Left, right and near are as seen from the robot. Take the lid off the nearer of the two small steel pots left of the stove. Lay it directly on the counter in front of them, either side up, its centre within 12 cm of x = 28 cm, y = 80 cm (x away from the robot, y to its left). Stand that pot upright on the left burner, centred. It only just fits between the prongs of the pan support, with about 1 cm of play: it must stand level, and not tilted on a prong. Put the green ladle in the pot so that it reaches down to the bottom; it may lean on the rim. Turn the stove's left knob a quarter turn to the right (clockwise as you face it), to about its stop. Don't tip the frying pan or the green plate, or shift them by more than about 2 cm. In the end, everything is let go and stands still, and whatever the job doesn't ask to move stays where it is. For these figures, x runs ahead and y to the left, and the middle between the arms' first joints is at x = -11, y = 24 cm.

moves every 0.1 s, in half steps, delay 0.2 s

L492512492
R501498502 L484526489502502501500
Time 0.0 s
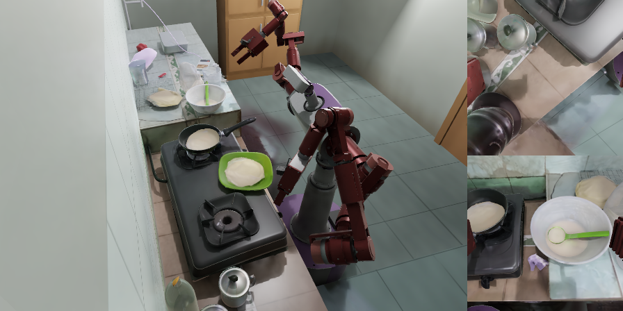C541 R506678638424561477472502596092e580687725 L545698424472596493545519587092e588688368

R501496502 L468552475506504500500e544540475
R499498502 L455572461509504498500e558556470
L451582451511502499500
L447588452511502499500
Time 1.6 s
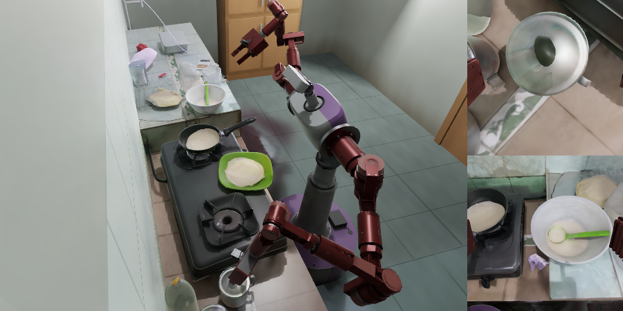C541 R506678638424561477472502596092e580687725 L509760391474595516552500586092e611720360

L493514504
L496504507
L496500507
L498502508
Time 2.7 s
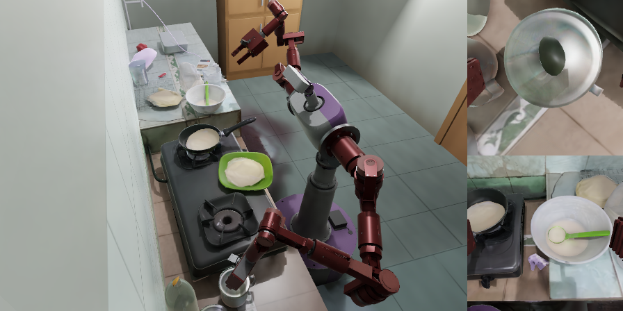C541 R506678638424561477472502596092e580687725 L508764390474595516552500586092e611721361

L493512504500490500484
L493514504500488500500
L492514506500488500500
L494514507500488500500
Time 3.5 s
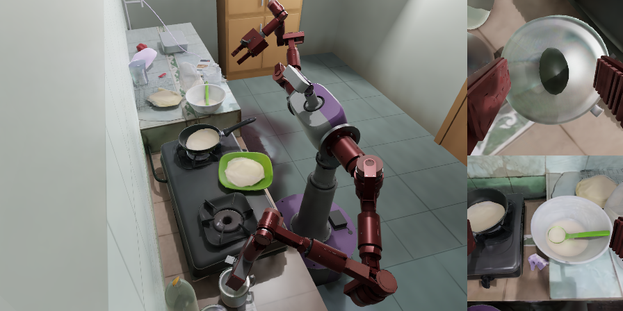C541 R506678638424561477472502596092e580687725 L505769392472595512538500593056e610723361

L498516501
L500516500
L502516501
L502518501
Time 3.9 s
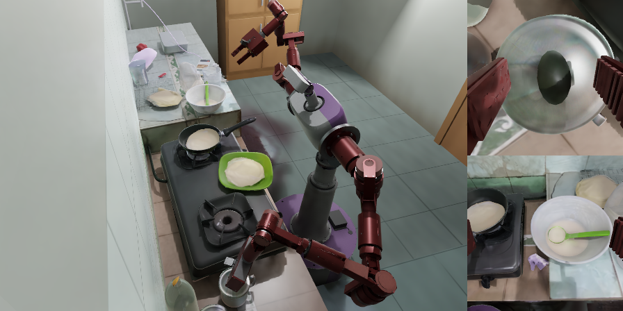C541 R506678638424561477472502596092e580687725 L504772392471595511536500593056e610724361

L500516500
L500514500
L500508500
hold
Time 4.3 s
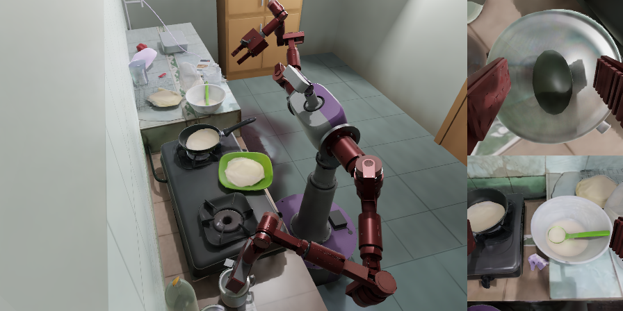C541 R506678638424561477472502596092e580687725 L504775393471595511536500593056e611724361

hold
hold
L500500500500500500460
L500500500500500500460
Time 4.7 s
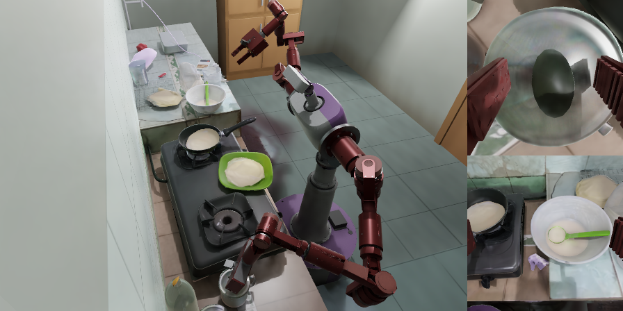C541 R506678638424561477472502596092e580687725 L504776393471595511536500593056e611725361

L500500500500500500478
L500500500500500500489
L500500500500500500489
L500500500500500500489
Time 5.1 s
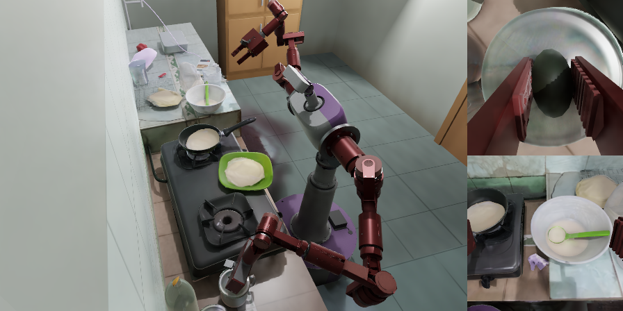C541 R506678638424561477472502596092e580687725 L504776393471595511536500593023e611724361

L500476500
L500450500
L500448500
L500456500
L498476499
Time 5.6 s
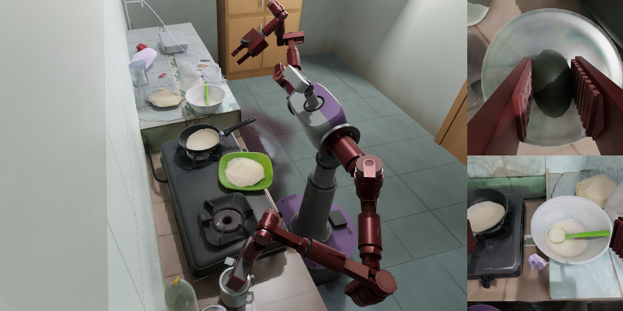C541 R506678638424561477472502596092e580687725 L505769392471595511537501593023e610723361

L498492499
hold
hold
L517500498500502500490
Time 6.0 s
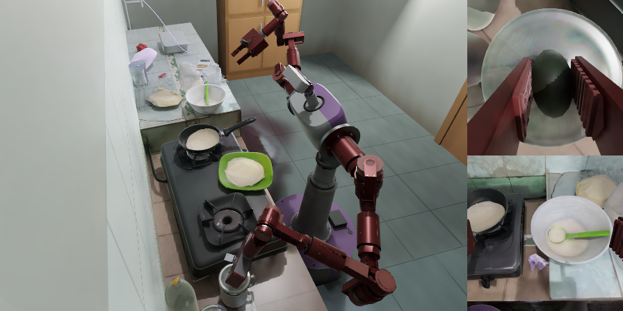C541 R506678638424561477472502596092e580687725 L504766392471595511537501593023e611722361

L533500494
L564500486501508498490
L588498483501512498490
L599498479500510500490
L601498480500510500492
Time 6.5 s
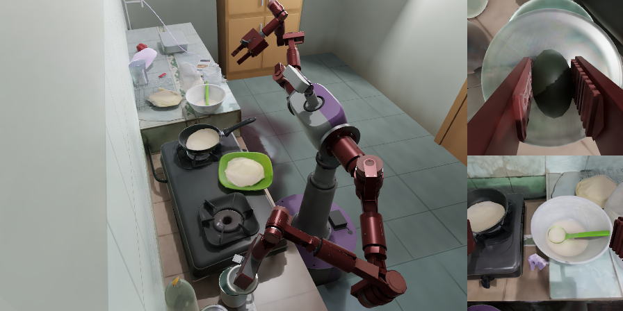C541 R506678638424561477472502596092e580687725 L516765390472595513542500591020e621721360

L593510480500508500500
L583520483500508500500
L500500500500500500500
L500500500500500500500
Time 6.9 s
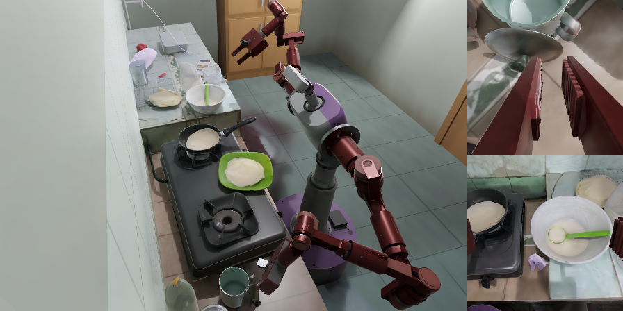C541 R506678638424561477472502596092e580687725 L536767386473595515549500587012e639718360

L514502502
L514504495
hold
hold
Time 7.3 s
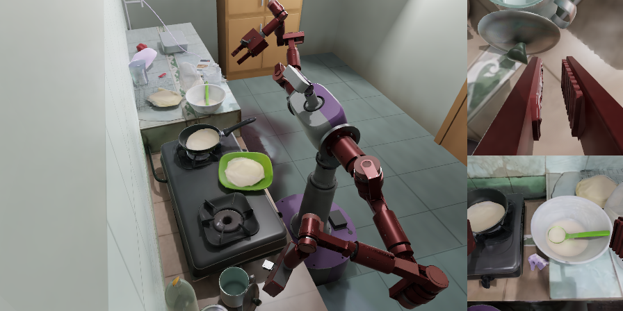C541 R506678638424561477472502596092e580687725 L536767386473595515549500587012e643716360

L496510493505496504538
L494522484508492508538
L493538471513486512517
L489548464519484515500
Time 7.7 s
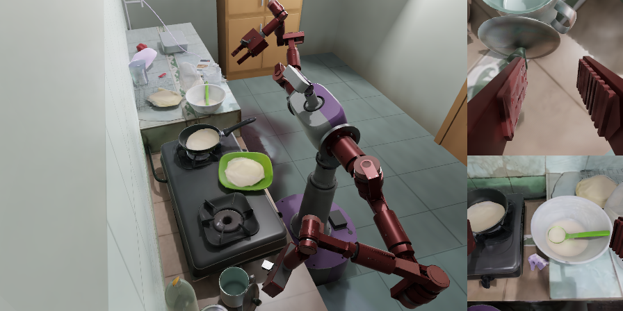C541 R506678638424561477472502596092e580687725 L535769386469594517547499588050e646715361

L490552460521482516500
L491552464519482514500
L489548478516486511500
L486544492512490509500
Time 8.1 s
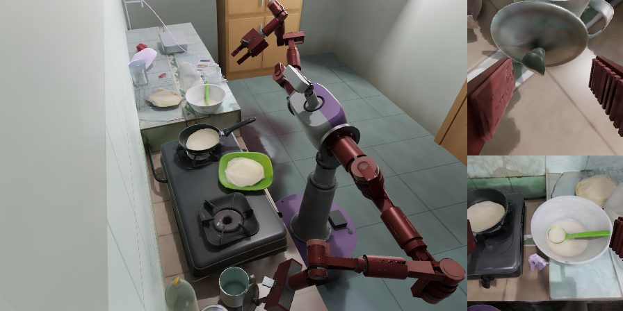C541 R506678638424561477472502596092e580687725 L532779378456586525536491593050e655711363

L488532499507494506500
L493522502503496503500
L495510503
L499504502
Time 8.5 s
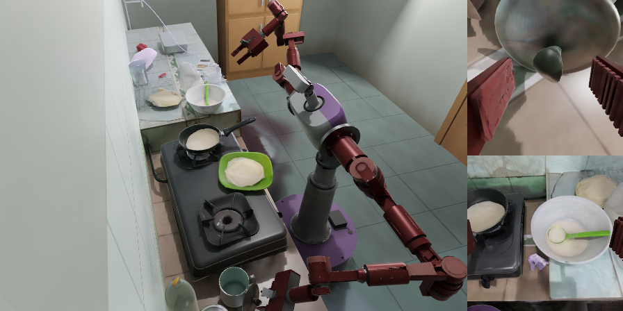C541 R506678638424561477472502596092e580687725 L529786377450582528532488594050e657709363

hold
hold
L498504501
L495510503
L495514503
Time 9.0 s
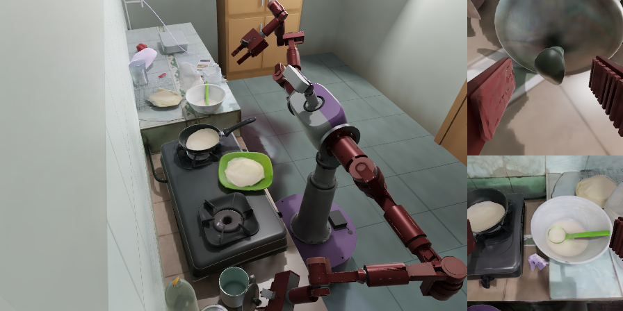C541 R506678638424561477472502596092e580687725 L529786377450582528531487594050e656710363

L493514502
L493512502
L495514505
L495514505
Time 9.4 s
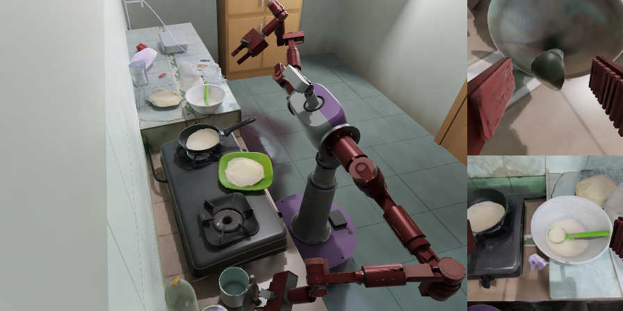C541 R506678638424561477472502596092e580687725 L528789378450582528532487594050e655711363

L493514504
L493512502
L495510503
L498506501
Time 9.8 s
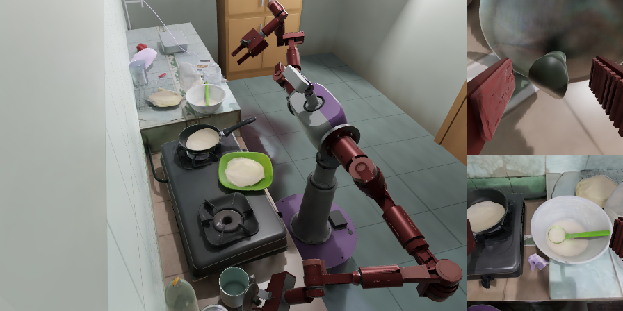C541 R506678638424561477472502596092e580687725 L526791379450582528532487594050e654712362

hold
hold
hold
L500500500502500501461
L500500500502500501461
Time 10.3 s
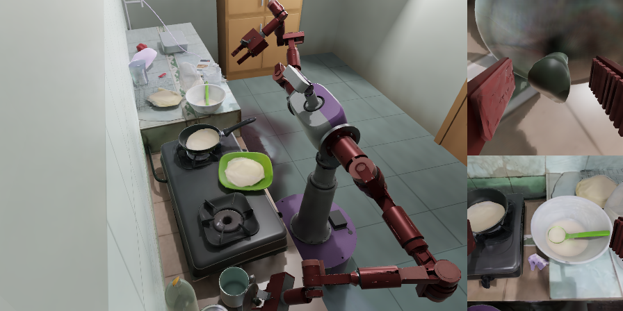C541 R506678638424561477472502596092e580687725 L526792379450582528532487594050e653712362

L500500500500500500482
L500500500500500500487
L500500500500500500487
L500500500500500500487
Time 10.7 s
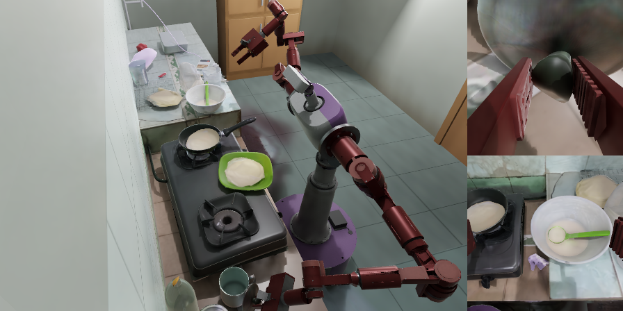C541 R506678638424561477472502596092e580687725 L526792379450582528531487594025e652712362

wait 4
L511492499494500490490
L519482497488502482490
L526478497482504474490
L530480496479504469490
L530486498477506469490
L530492498477504469490
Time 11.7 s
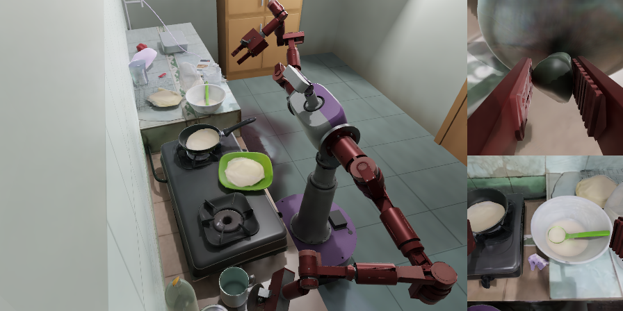C541 R506678638424561477472502596092e580687725 L532790378468593519530491595025e647715361

L530498498478504467490
L532502498478506467490
L529506500478506467490
L529508500478504467490
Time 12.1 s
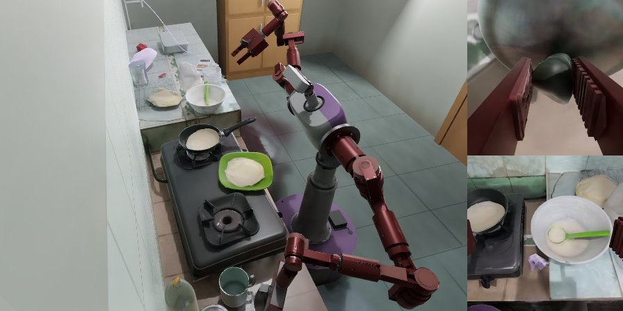C541 R506678638424561477472502596092e580687725 L540789377492600504532499595025e635720360

L529510500478504467490
L529512500478504467490
L529514500480504468490
L531516502480504468490
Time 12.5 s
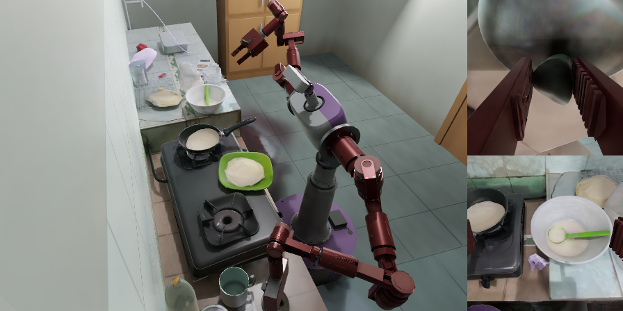C541 R506678638424561477472502596092e580687725 L547792377518598487536506593025e620723360

L529516502478504467490
L529518500478506467490
L521514499484504477490
L512508501490502485490
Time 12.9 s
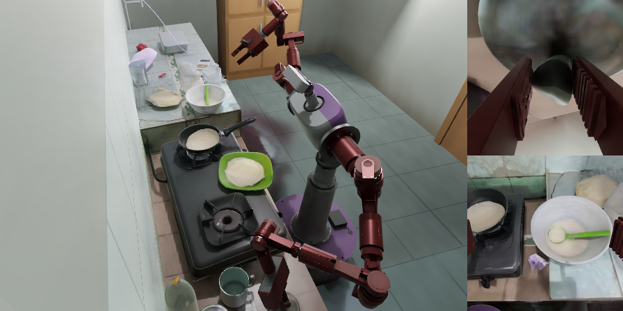C541 R506678638424561477472502596092e580687725 L554795377540587471541511591025e608726363

L506504502496502493490
hold
hold
hold
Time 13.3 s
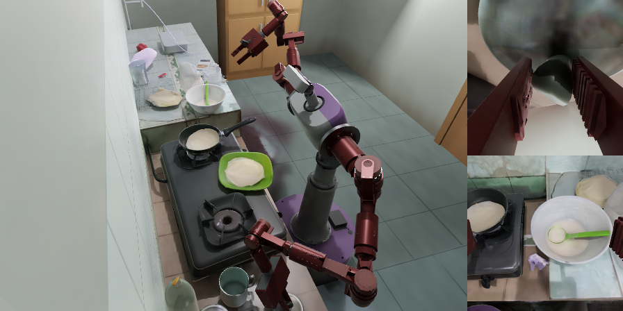C541 R506678638424561477472502596092e580687725 L555796378545583467543512589025e602728364

hold
L500504500
L498510499
L500512500
L500514500
L500512500
L500510500
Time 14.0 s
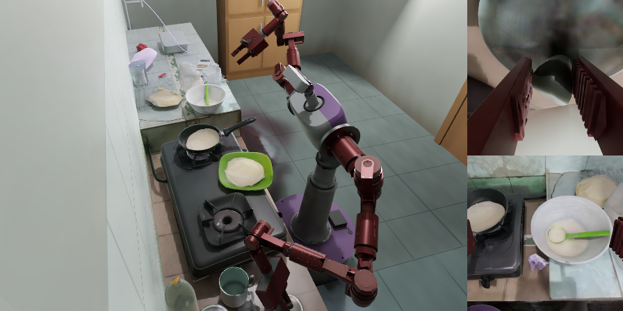C541 R506678638424561477472502596092e580687725 L555798377545583467543512590025e602728364

L500506500
hold
hold
hold
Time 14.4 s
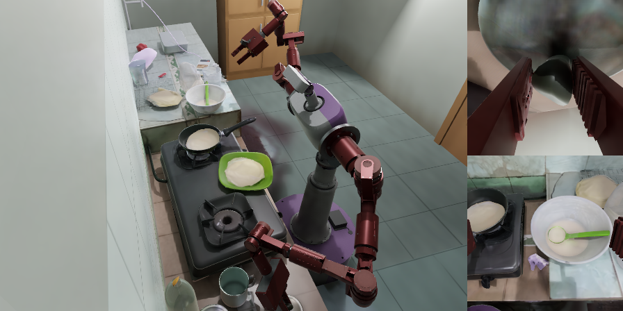C541 R506678638424561477472502596092e580687725 L555800377545583467543512590025e602729364

L500500500500500500524
L500500500500500500524
L500500500500498500510
hold
hold
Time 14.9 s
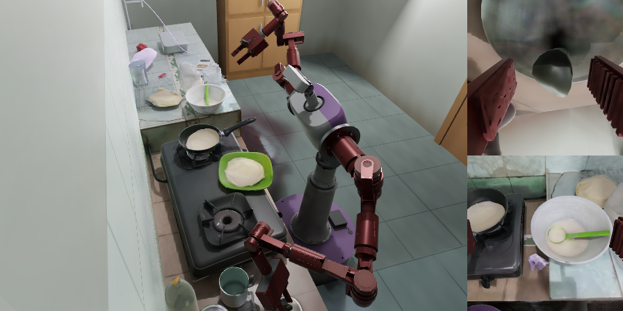C541 R506678638424561477472502596092e580687725 L555800377545583467542513590048e602729364

hold
L500484500
L500466500
L491430504509506513500
L482402512516510523500
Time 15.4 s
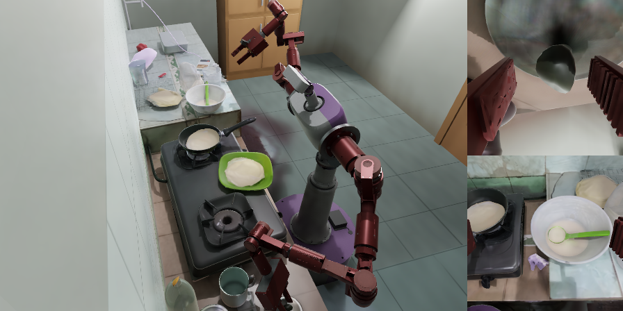C541 R506678638424561477472502596092e580687725 L555797377545583467542513590048e604727364

L473396515522512533500
L464398519527516538500
L451422528525516538500
L436448538523514535500
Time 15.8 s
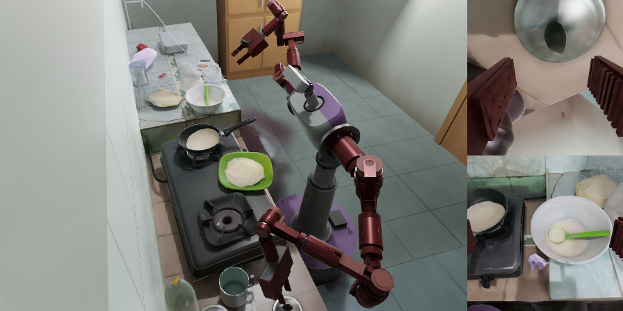C541 R506678638424561477472502596092e580687725 L549776380523595478549508587048e611722361

L420480551522514533500
L409500558523512531500
L406514561521512529500
L405520561519512528500
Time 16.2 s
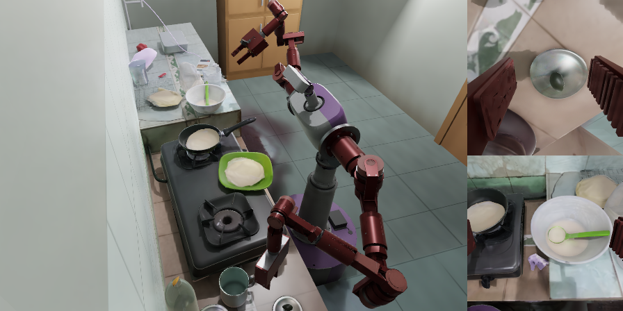C541 R506678638424561477472502596092e580687725 L533770391496600494556508582048e615720360

L419518553516510523500
L435514542514508518500
L457510528509506513500
L474506518506504508500
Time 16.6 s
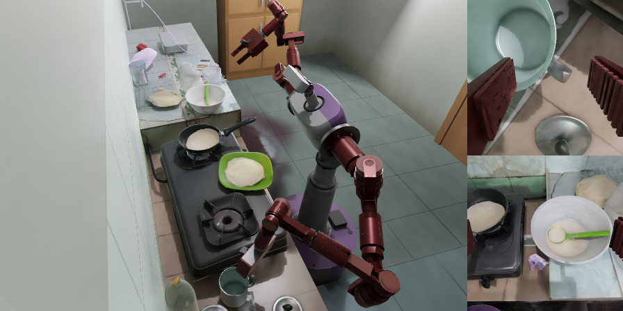C541 R506678638424561477472502596092e580687725 L516774402479597507561507579048e612723361

L490502508
Le497510503
Le497510503
hold
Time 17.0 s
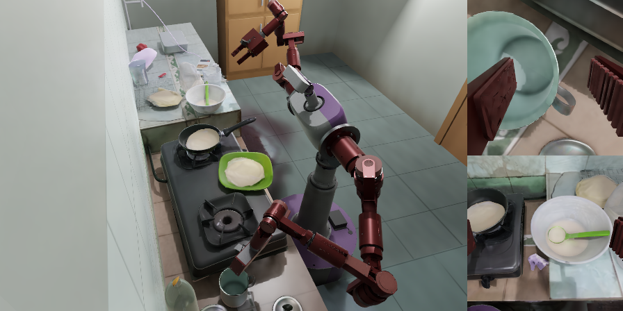C541 R506678638424561477472502596092e580687725 L512774404475596510562508578048e611725361

hold
hold
L500508500500500500486
L500514500500500500486
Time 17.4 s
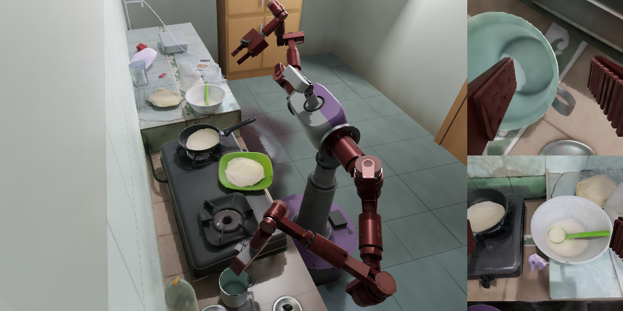C541 R506678638424561477472502596092e580687725 L512774404475596510562508578048e611726362

L501516498500500500495
L501516498
L500516500
L500516500
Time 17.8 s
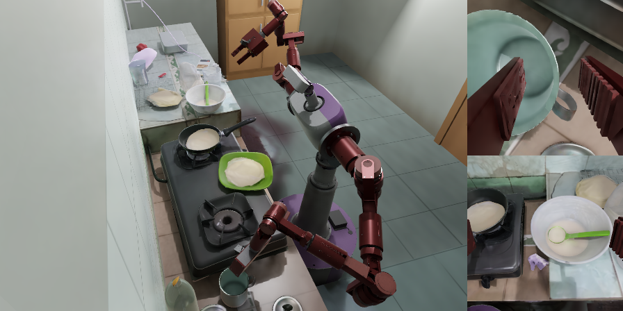C541 R506678638424561477472502596092e580687725 L512777404475596511562508578035e612726362

L500518500
L501518498
L500518500
L500516500e497514503
